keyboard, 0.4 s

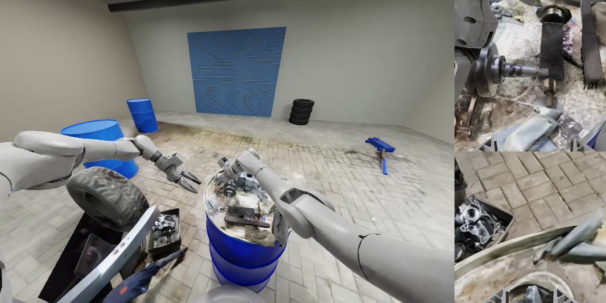R -58 619 645, -44 80 41, 69 0 73, 31. L -163 525 507, 69 72 -6, -9 0 -100, 54. Base. Camera 669, 0 51 86, 100 0 0

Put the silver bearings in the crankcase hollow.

R> a1 r24 s1 L> z2
